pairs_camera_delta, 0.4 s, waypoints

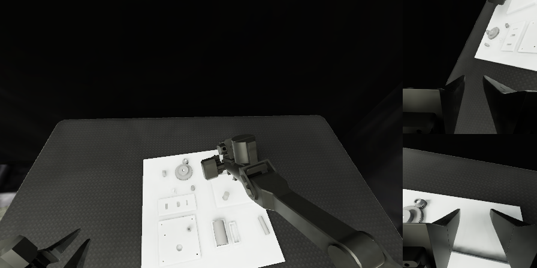R 72 75 629, -29 -18 94, 94 -25 24, 45. L -239 208 356, 13 -42 90, 43 84 33, 27. Camera 602, 3 -62 -79

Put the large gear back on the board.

R: position x=-116 y=+22 z=-18 rotation rx=-11.9 ry=-2.3 rz=-13.1 grip=-1 | L: position x=+0 y=+0 z=+0 rotation rx=+0.0 ry=+0.1 rz=-0.1 grip=-1
